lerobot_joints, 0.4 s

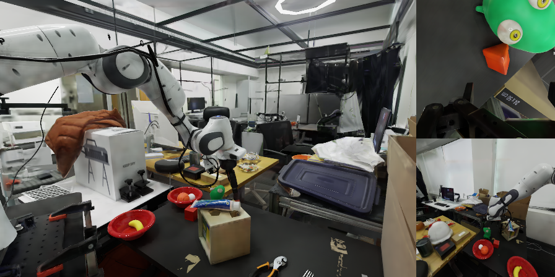R joints 11 69 -5 -72 10 156 29, 783 93 118, 26 3 -97, 48 86 16, 87. Camera 205 -571 519, 55 82 -19, 83 -56 -2
{"j1.pos": 11.0, "j2.pos": 68.9, "j3.pos": -5.4, "j4.pos": -71.7, "j5.pos": 10.2, "j6.pos": 156.1, "j7.pos": 29.4, "grip.pos": 99}

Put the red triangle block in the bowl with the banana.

{"j1.pos": 9.1, "j2.pos": 70.5, "j3.pos": -3.8, "j4.pos": -71.2, "j5.pos": 18.3, "j6.pos": 158.3, "j7.pos": 40.3, "grip.pos": 100}
